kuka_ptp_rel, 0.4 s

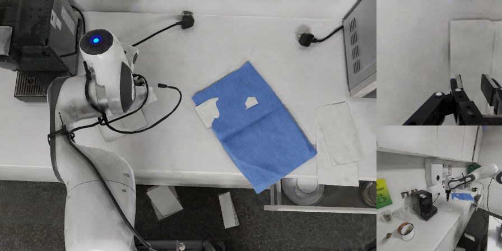R joints 2 25 7 -92 -3 116 -16, 666 88 94, -2 0 -100, -44 90 1, 30. Camera 346 -103 1011, 25 0 -97, 2 -100 0

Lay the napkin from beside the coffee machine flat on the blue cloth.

PTP_REL {A1 -0.27, A2 4.50, A3 -0.12, A4 1.06, A5 -0.56, A6 3.44, A7 -0.17}
GRIP(29.8)
